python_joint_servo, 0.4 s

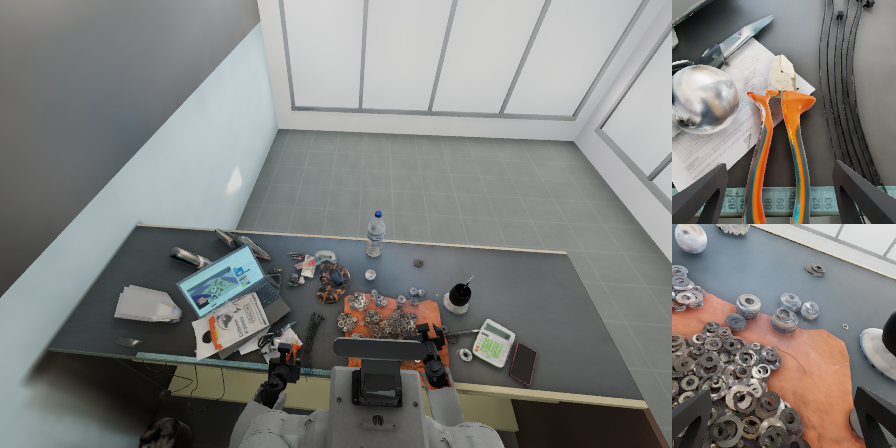R joints 29 -14 1 132 4 -36 1, 446 -239 87, 92 2 -39, 13 -95 27, 90. L joints -48 29 7 -143 39 45 -22, 311 278 49, 70 -4 -71, -6 -100 0, 69. Camera -67 67 1247, 67 4 -74, 5 -100 -1
right.servo_j([0.512, -0.251, 0.019, 2.312, 0.076, -0.629, 0.009])
right.gripper.move(0.090)
left.servo_j([-0.838, 0.504, 0.119, -2.491, 0.688, 0.794, -0.386])
left.gripper.move(0.069)

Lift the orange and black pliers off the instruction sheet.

right.servo_j([0.514, -0.249, 0.024, 2.312, 0.080, -0.627, 0.005])
left.servo_j([-0.845, 0.558, 0.081, -2.452, 0.712, 0.721, -0.423])
left.gripper.move(0.070)
